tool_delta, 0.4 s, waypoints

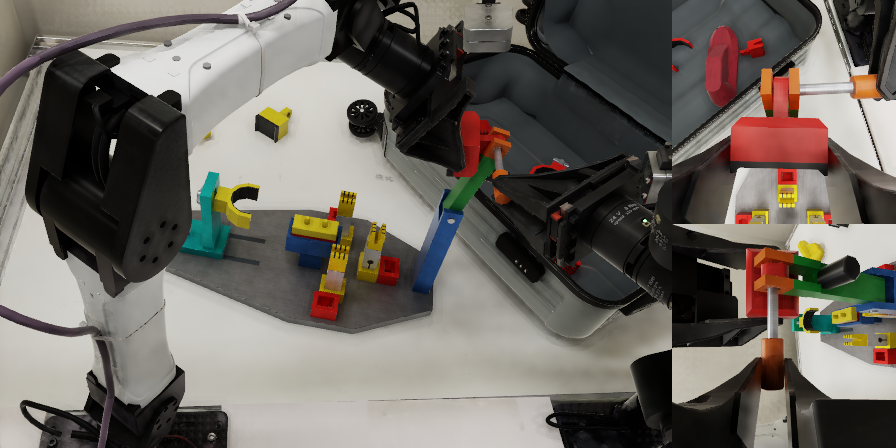R 232 418 420, -47 21 86, 34 94 -5, 16. L 192 425 497, 89 43 -12, -14 0 -99, 58. Camera 710, 10 76 64, 99 -13 0

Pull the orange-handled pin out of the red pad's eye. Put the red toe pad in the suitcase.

R498500500500499500484 L494511480496503503460
